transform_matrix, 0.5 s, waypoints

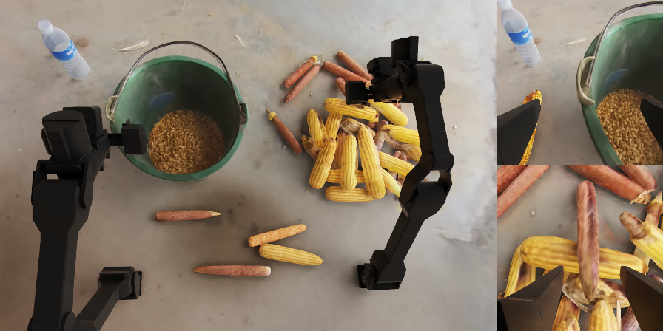R 505 -325 146, 29 6 -95, 8 -100 -4, 49. L 355 341 285, 77 1 -64, 1 -100 0, 86. Camera 90 103 954, 25 -10 -96, -2 -100 10
right matrix: 0.953 0.080 0.292 0.505 0.064 -0.996 0.065 -0.325 0.296 -0.043 -0.954 0.146; gripper: 0.049
left matrix: 0.642 0.014 0.766 0.355 0.008 -1.000 0.011 0.341 0.766 -0.001 -0.642 0.285; gripper: 0.086

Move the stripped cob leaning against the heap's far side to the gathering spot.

right matrix: 0.952 0.090 0.292 0.513 0.076 -0.995 0.059 -0.322 0.296 -0.034 -0.955 0.103; gripper: 0.051
left matrix: 0.642 0.012 0.767 0.355 0.007 -1.000 0.010 0.341 0.767 -0.001 -0.642 0.286
